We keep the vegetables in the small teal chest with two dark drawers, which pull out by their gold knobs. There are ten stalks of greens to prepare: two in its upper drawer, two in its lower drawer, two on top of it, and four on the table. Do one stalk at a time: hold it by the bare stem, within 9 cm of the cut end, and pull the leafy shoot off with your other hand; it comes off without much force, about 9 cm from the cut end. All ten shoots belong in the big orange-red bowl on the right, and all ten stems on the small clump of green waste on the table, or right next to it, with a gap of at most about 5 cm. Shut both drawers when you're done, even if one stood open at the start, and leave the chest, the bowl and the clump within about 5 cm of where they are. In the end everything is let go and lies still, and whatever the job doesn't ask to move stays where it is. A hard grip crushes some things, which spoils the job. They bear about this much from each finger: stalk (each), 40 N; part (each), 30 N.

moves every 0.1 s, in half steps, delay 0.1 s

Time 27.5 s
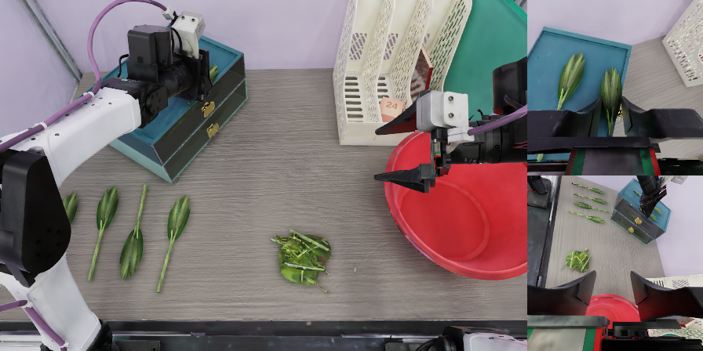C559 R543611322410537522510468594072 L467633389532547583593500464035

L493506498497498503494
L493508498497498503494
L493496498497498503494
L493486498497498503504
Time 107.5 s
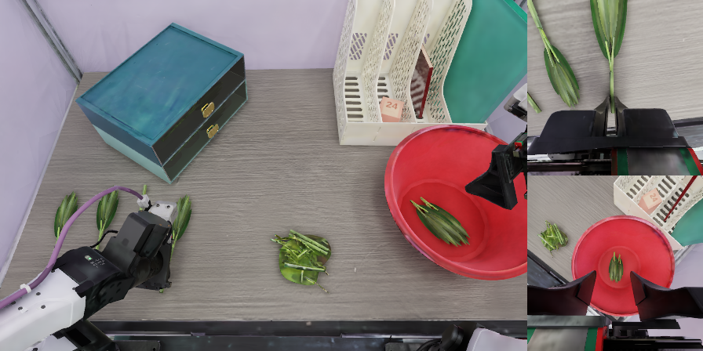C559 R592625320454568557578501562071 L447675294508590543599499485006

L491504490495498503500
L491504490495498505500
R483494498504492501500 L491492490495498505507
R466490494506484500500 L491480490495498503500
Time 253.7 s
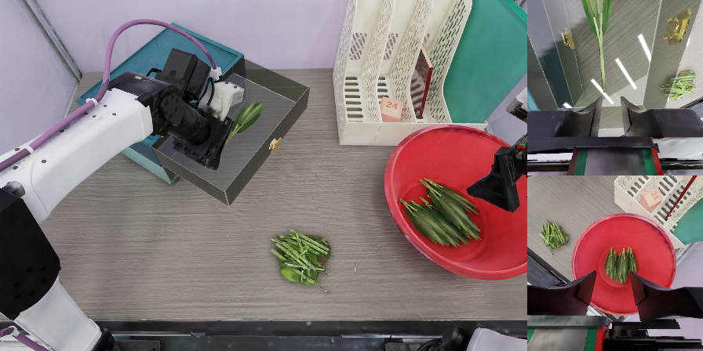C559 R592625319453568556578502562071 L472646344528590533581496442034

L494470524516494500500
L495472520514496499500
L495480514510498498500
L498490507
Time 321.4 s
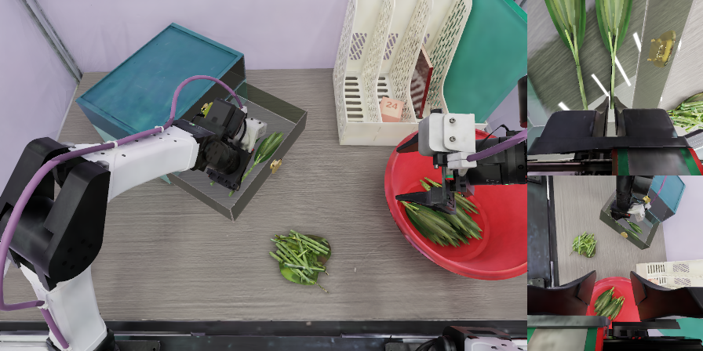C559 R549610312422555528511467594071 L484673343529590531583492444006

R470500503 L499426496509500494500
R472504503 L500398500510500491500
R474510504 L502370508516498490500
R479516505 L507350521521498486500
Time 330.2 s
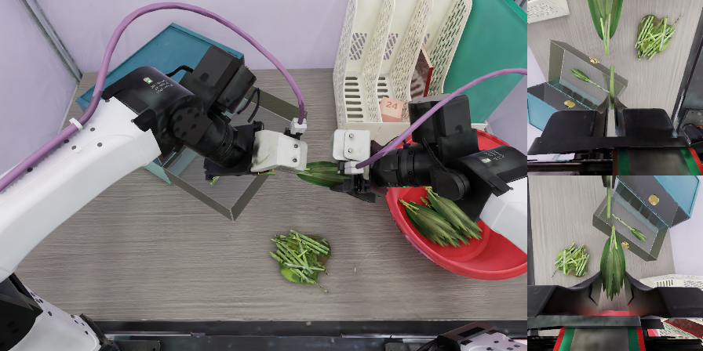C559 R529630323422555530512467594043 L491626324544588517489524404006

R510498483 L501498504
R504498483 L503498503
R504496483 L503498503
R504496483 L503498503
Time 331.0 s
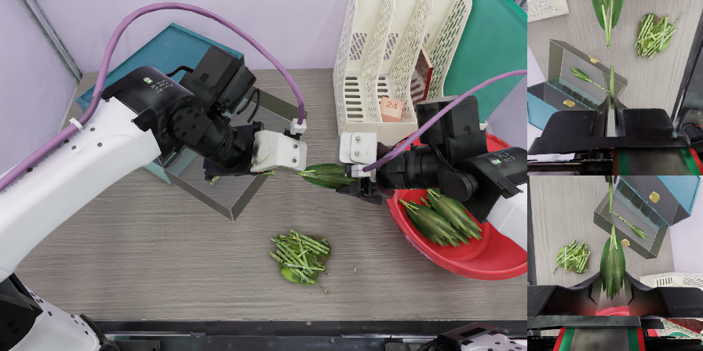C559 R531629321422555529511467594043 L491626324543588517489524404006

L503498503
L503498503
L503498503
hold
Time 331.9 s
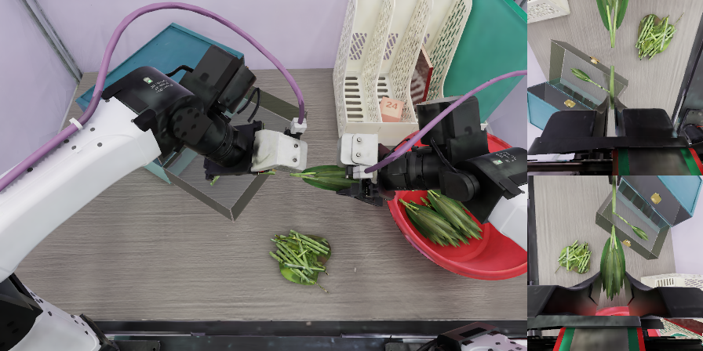C559 R531629321422555528511467594043 L491626325544588518489525404006

R582500508482536501500 L522534464495510503500
R591498502478540501500 L528548448489516505500
R567496496482532501500 L525542450489516505500
R567494496480532501500 L528544448486518503500
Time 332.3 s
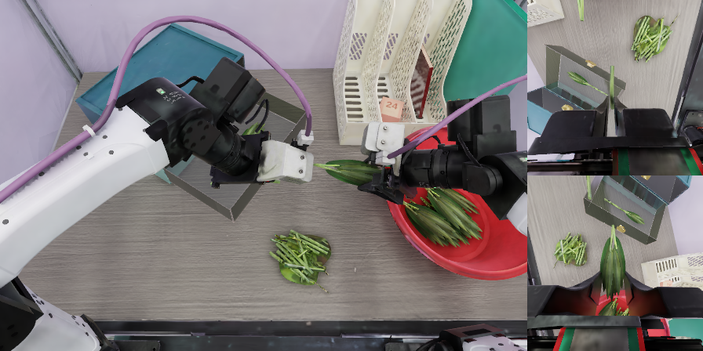C559 R544630323427557537526473593043 L494630321543589515485523404006

R569492497480534501500 L531552445484520504500
R565490502484532500500 L530552447484520504500
R572482507484534500500 L532556440483522504500
R577478510485536498500 L532554440484524504500
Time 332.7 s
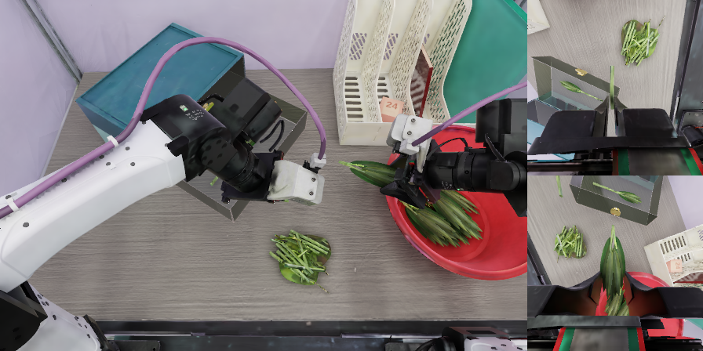C559 R554632322433561542540483590043 L498635316542590508477519404006

R569478512487532497500 L526544448486520501500
R575486510483536498500 L527546444484522502500
R580494507479538497500 L525548444484522502500
R572494509481534497500 L521542451486520503500
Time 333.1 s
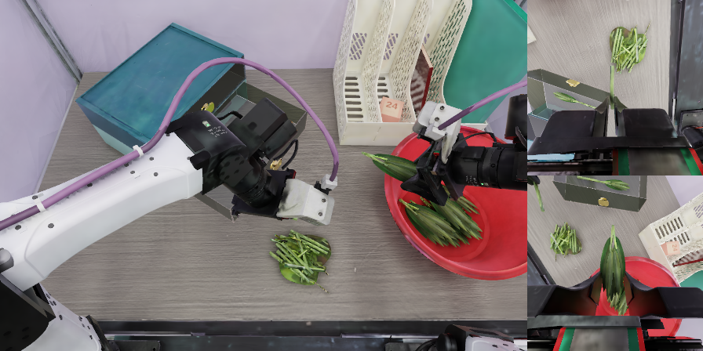C559 R564630323439563548554488583043 L502640310541591501470514406006

R581490509481538497500 L522546447484520504500
R582490508481538497500 L522544447484520504500
R574490508483534496500 L517540452486516503500
R581494509480536495500 L514542451484518504500
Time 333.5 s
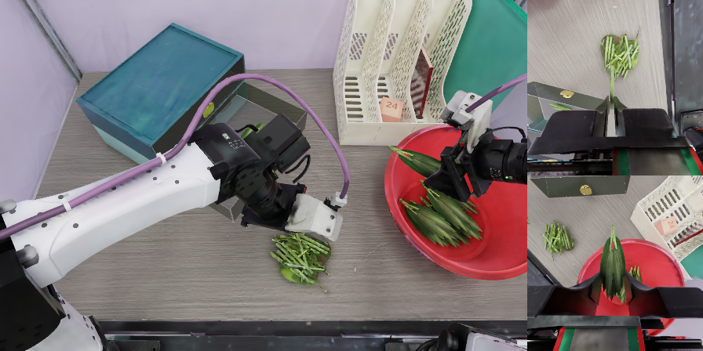C559 R577629324449568553569495572043 L506646305540592493462510408006

R584496506478538495500 L513542451484518504500
R574494506481534497500 L510538458486516503500
R581504504484530496500 L510538456486516503500
R581512504486522495500 L509538454486516503500
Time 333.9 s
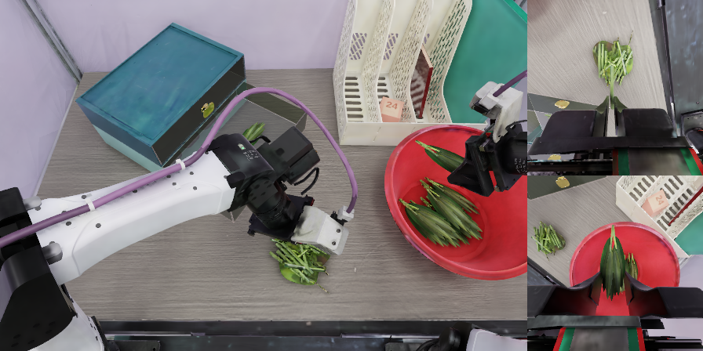C559 R587630325457572555579500562043 L508650302538592488457507410006

R579516503488518495500 L508536457486516503500
R578532505494510493500 L506538457486516503500
R569544505498502492500 L506540457484516504500
R555538505500500492500 L502534460486514503500
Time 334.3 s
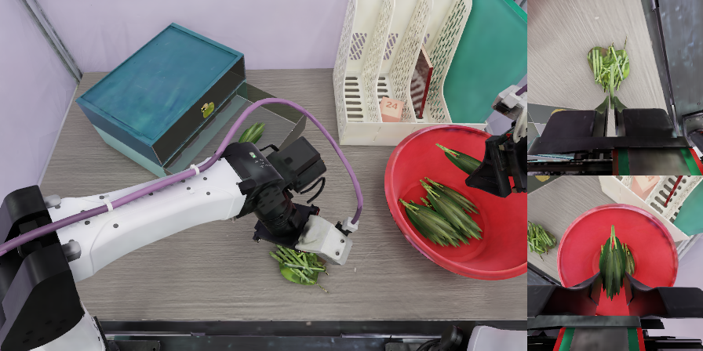C559 R598635325461574554584504554043 L510654300537592484453504412006

R541554506500498494500 L502536460488512503500
R528566505503496495500 L502538460490510502500
R522574505503496495500 L502540460490508502500
R520574507503496495500 L503542462490506502500
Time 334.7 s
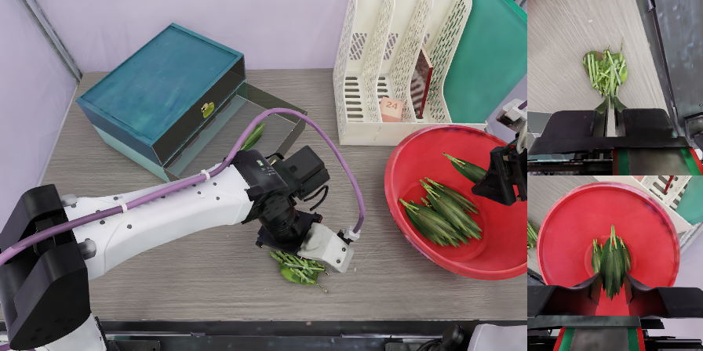C559 R602642324462576553584504554043 L511657298536592482450503413006

R516564513505496495500 L500542467490504502500
R514556513507498494500 L498540469490504502500
R514538513507498496500 L497530472490504502500
R513534511507500496500 L498530474490502502500
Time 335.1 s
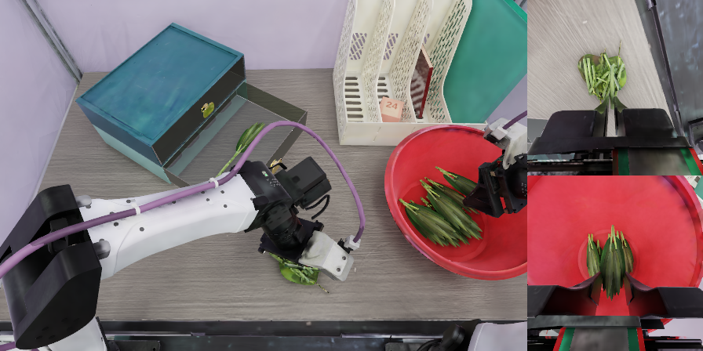C559 R603653323462576552583504555043 L512662297536592482449503414006

R514530513505500497500 L495528472490502502500
R509528510 L493528471490502502500
R506526509 L493528471491502504500
R506524509 L493526471491502504500
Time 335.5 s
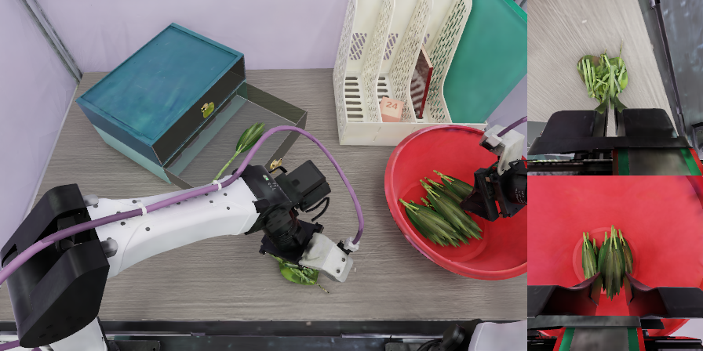C559 R604657324462576554584503555043 L512664297537591482449504414006

R505524505 L493526473491502504500
R505520505 L491522471489502505500
R505520505 L489524474489502505500
R505520505 L489524474489502505500
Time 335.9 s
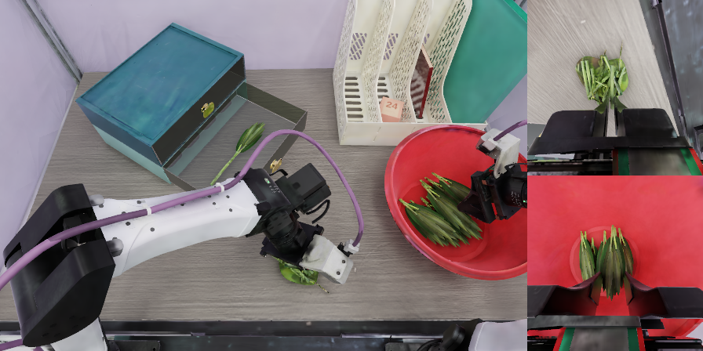C559 R604659324463576554584502555043 L513665297537591482449504414006

R505524505 L489524472489502505500
R503520503 L489522472489502505500
R503512505 L489518472491502504500
R505506505502498500518 L489514472491502504514
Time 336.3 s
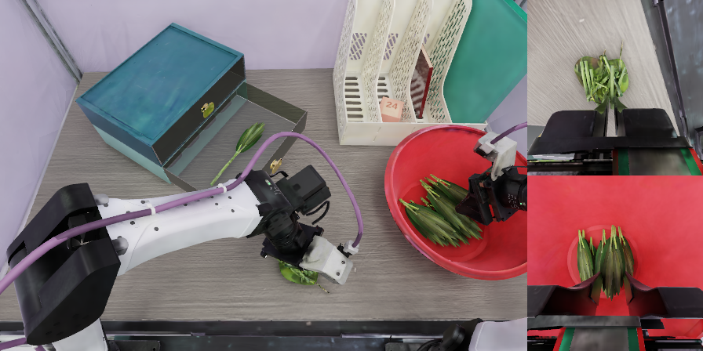C559 R605662324463576554584502555043 L513667297537591482449504414006

R505504505502498500518 L489514472489502505514
R503504503502498500514 L489512472489502505512
R503504503 L490510476491502504500
R501502504 L491508480493502504500
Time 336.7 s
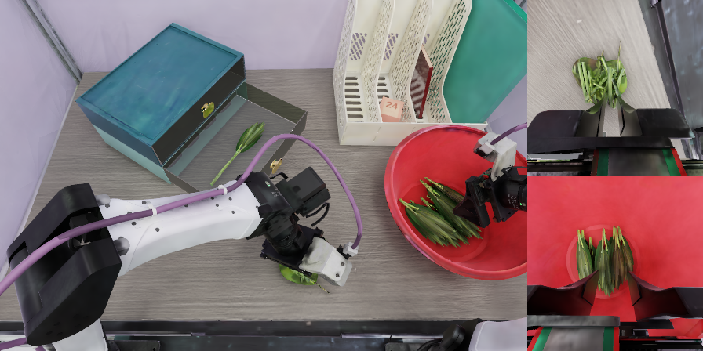C559 R605662324463575554583502555060 L513668295536591481449502414020

L490506486495500503500
L492502494
L493500498
hold
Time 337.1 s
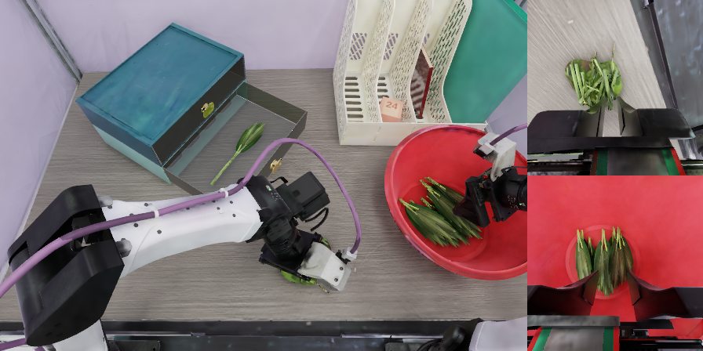C559 R605662325462575554583502555060 L512669293535591478448499414020

hold
hold
hold
L501498504
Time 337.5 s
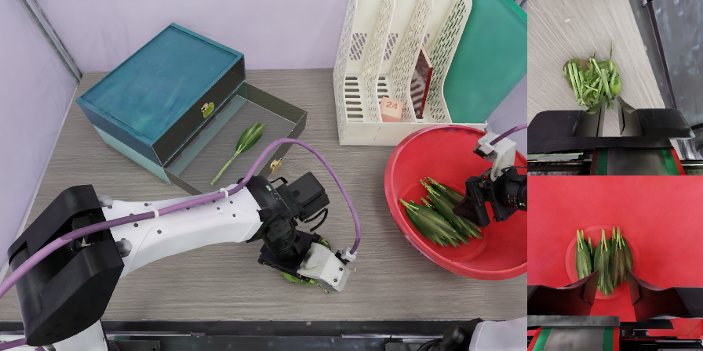C559 R605662325462575554583502556060 L511669293535591477448498414020

L503498503
L503498503
L503498503
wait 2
R500474500 L503470503502494500500
R500450500 L501444504502488500500
R488410495500498502500 L497414513501472498500
R478374493504498501500 L494390524503458497500
R464364486509494502512 L481394540505452497514
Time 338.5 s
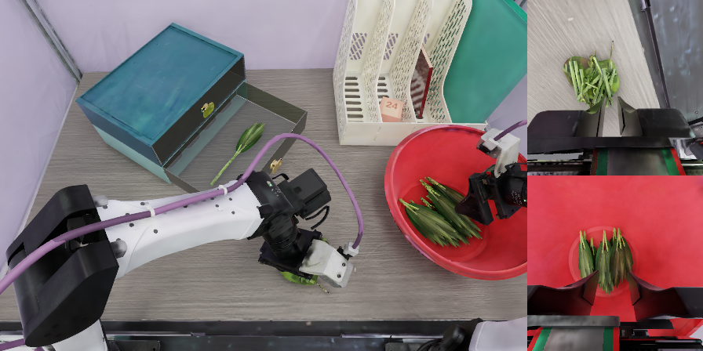C559 R605655325462575554583502556060 L511663293535591478456495410020

R450374480508492506512 L470408551507452496514
R444398475505492511509 L459432558506454499510
R438412474501490512500 L449452568506452500500
R435412473503488512500 L447458575506450500500
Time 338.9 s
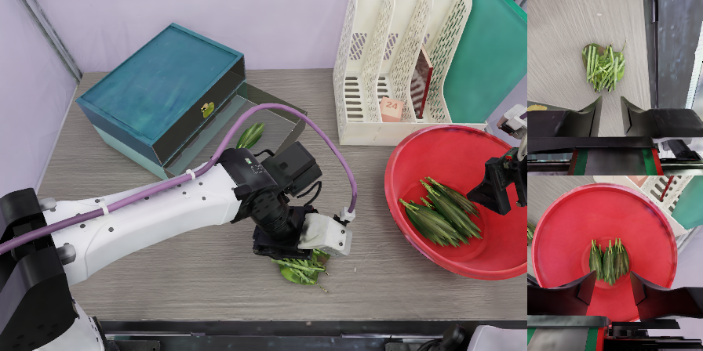C559 R602640324461572558582499557071 L507654298539591485474496404034

R445426479502490508500 L461462566508460498500
R452430481504492507500 L458464570510458498500
R456438482502492508500 L455468573510456498500
R464450486501494506500 L462470563512464497500
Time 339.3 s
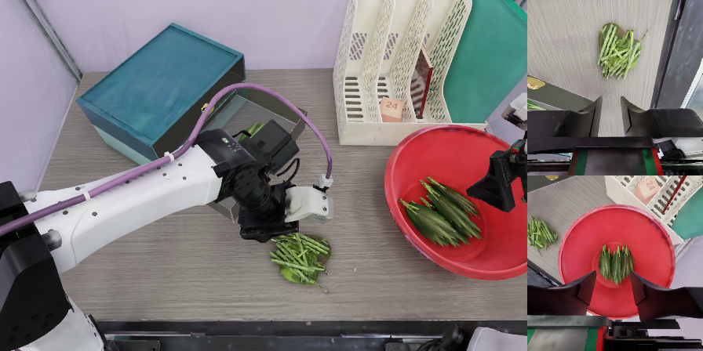C559 R595630321456569557580501560071 L500653307539592493497494400034

R470460489501496504500 L456470573512460497500
R477472491 L456472577514458497500
R482476492 L465474567514464497500
R484478496 L460474578516458496500
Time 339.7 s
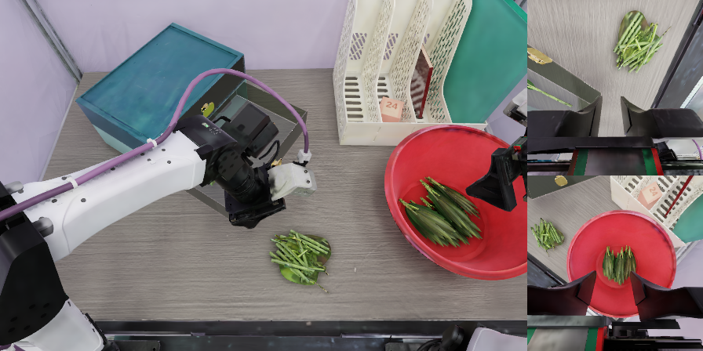C559 R594628321454569557579502561071 L494652315539592499514493401034

R484478496 L459474583516456496500
R487480497 L469474572516464496500
R491486498 L461474584516458496500
R496494499 L460474588516456496500
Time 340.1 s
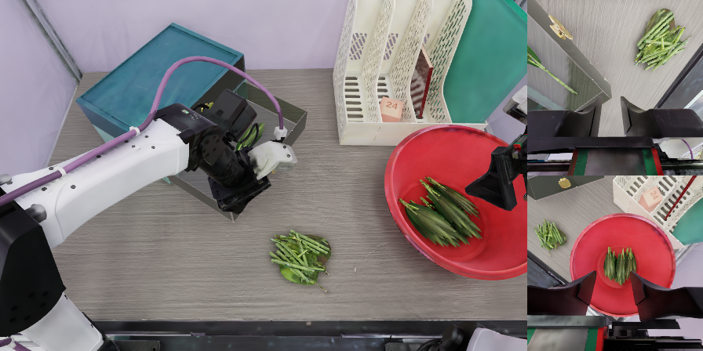C559 R592626320454568557578501562071 L487652322537593507533494406034

L469474580516464496500
L462482586514460499500
L460492588513458501500
L456502589511454501500
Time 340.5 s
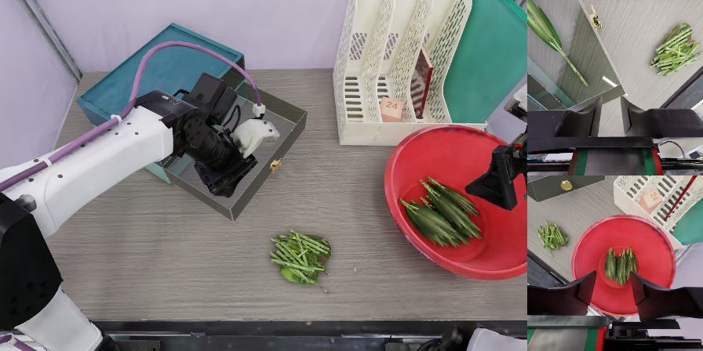C559 R592625320454568557579502562071 L481650331536592515549495413034

L453508592511452501500
L459512583513456501500
L468514576513462501500
L480506561515472500500
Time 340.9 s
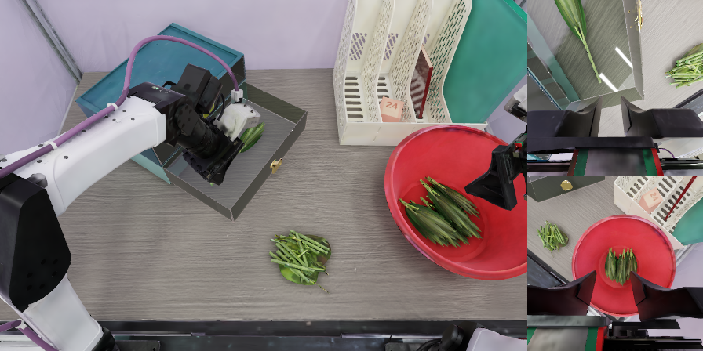C559 R592625320454568557579502562071 L474654341530593522568495427034

L484510551515476500500
L487512547515476500500
L488514542513480501500
L486522533509480502500
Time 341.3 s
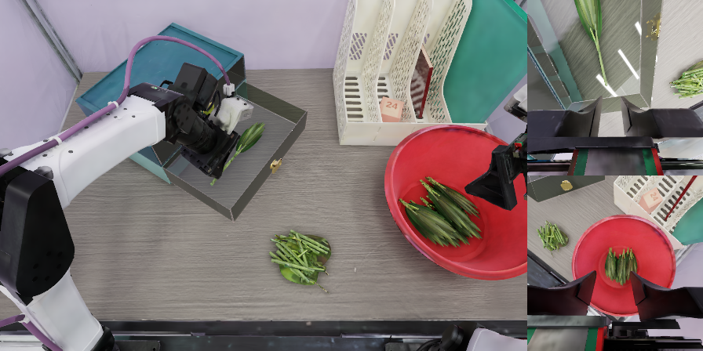C559 R592625320454568557579502562071 L473655344529592526573496432034

L486528526507482504500
L487528522507482504500
L489522521509484504500
L491520521509486504500
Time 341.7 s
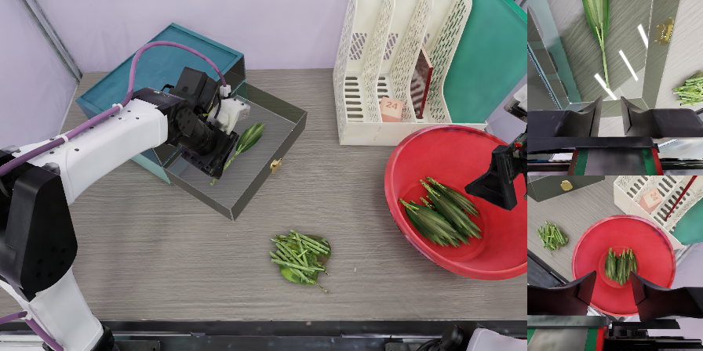C559 R592625320454568557579502562071 L472659345527592528578496438034

L491518521509486504500
L493520522509486504500
L493518520509488504500
L494514518507492502500
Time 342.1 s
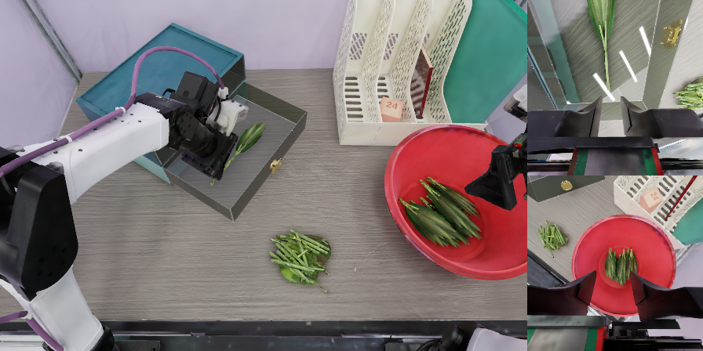C559 R592625320454568557579502562071 L472660346526592530581496441034

L492508518507494502500
L494504518509496502500
L494504518509496504500
L494504518509496504500
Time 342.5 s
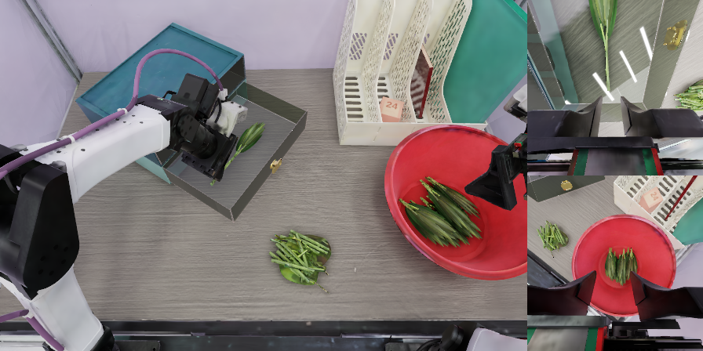C559 R592625320454568557579502562071 L472661346525592530582496442034

L493502514507496504500
L497502511505498503500
L497502505
hold
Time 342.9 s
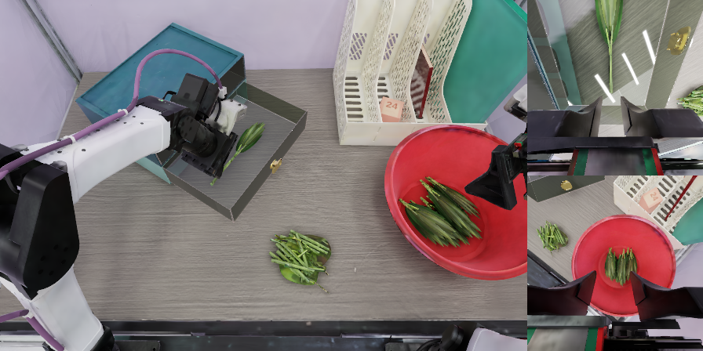C559 R592625320454568557579502562071 L471662348524591534583499443034

hold
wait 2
L500514502
L503526503
L503534505
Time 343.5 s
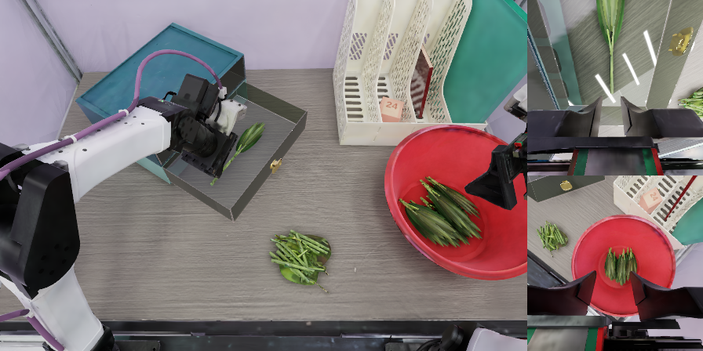C559 R592625320454568557579502562071 L471662348523591534583500444034

L504536507
L504530509
L507524513
L507514511
